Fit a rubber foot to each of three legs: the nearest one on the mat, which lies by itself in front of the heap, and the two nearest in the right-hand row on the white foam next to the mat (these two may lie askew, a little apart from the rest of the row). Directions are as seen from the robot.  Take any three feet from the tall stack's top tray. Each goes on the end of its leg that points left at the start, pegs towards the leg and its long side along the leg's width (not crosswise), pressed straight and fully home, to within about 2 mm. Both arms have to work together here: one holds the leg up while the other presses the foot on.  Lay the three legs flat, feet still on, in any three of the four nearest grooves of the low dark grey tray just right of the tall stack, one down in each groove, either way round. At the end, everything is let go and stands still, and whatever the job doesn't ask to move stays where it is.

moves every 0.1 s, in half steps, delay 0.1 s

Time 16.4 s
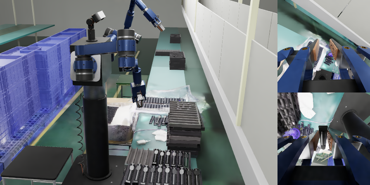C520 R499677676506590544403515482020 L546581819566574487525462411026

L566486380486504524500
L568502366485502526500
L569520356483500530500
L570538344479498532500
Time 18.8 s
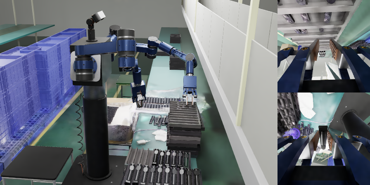C520 R499677676506590544403515482020 L576674671492571430599499488026

hold
hold
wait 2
L496512502
L489536507500502500500
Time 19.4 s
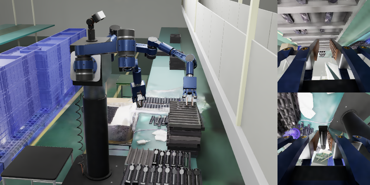C520 R499677676506590544403515482020 L576675670492570429599500489026

L487540507500504500500
L492520505
L498504500
hold
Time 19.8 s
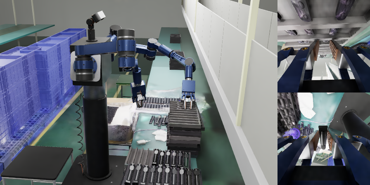C520 R499677676506590544403515482020 L574681672491570430599500487026

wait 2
L500500502
L502500502
L504502502
L504502502
L502502500
L500502500
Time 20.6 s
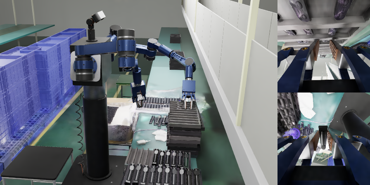C520 R499677676506590544403515482020 L574681672491570430599500487026

L500502500
hold
L500502500
L500502500
L500500500
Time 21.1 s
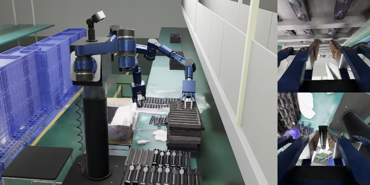C520 R499677676506590544403515482020 L574681672491570430599500487027

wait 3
L500500500500500500473
L500498500500500500473
L500498500500500500484
L502500500500500500490
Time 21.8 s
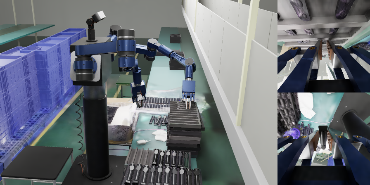C520 R499677676506590544403515482020 L574681671490570429599500487011

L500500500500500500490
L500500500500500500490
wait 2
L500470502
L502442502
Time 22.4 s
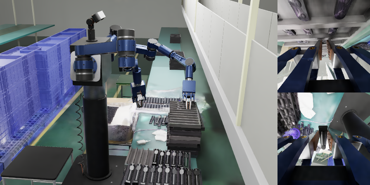C520 R499677676506590544403515482020 L574681672490570430599500487011

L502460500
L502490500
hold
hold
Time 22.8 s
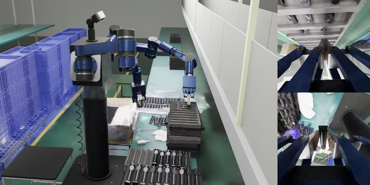C520 R499677676506590544403515482020 L574674671491570429599500487000

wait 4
L497500512500500500527
L495502525500500500527
L497502528500498500522
L497502525500498500505
L496502523
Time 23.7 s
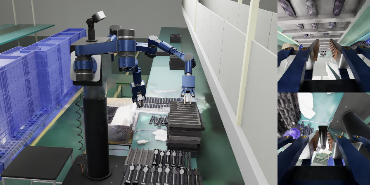C520 R499677676506590544403515482020 L573674676491570429599500487026

L496500523
L498500518
L498500516
L498500514
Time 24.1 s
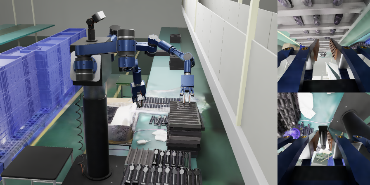C520 R499677676506590544403515482020 L572675680491570429599500487026

L498500514
L497500512
L497500512
L499500510
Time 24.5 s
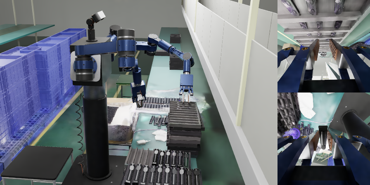C520 R499677676506590544403515482020 L572675683491570429599500487026

L499500510
L499500508
L499500508
L499500506
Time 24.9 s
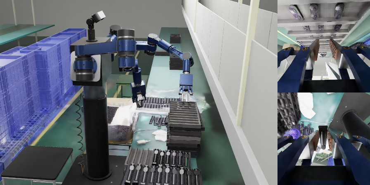C520 R499677676506590544403515482020 L571675685491570429599500487026

L499500506
L499500506
L500500504
L500500504
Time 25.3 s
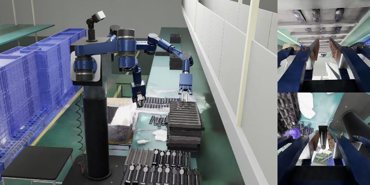C520 R499677676506590544403515482020 L571675686491570429599500487026

L499500506
L498500504
L500500504
L501500506
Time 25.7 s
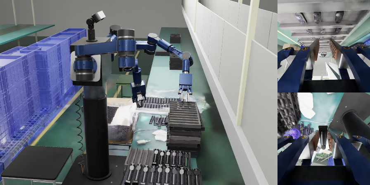C520 R499677676506590544403515482020 L571675687491570429599500487026

L499500506
L498500504
L500498504
L500500504
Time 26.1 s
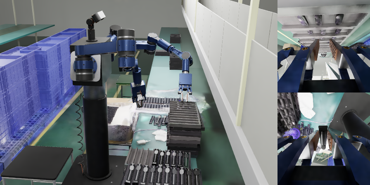C520 R499677676506590544403515482020 L571675688491570429599500487026

hold
hold
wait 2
L496512498
L490536497
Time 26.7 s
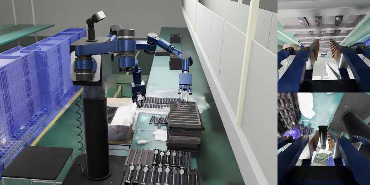C520 R499677676506590544403515482020 L571675688491570429599500488026

L486542498
L492522499
L498504500
hold
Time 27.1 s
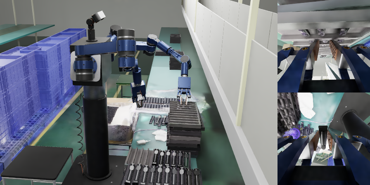C520 R499677676506590544403515482020 L569681689491570429599500488026

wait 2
L502500500
L504498502
L502500502
L500504500
L500504500
L500502500
L502502500
L502502500
L500500500
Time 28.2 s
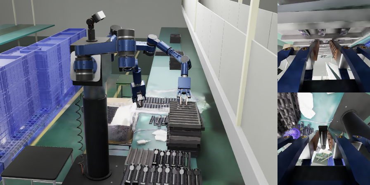C520 R499677676506590544403515482020 L569681689491570429599500487026

hold
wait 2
L500500500500500500474
L500498500500500500474
L500498500500500500485
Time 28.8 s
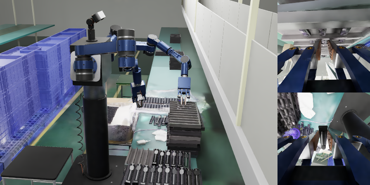C520 R499677676506590544403515482020 L569681688491570429599500487014

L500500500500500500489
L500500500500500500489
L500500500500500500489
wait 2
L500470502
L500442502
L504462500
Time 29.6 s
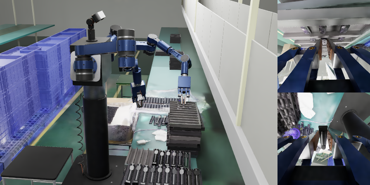C520 R499677676506590544403515482020 L569678689491570429599500487012

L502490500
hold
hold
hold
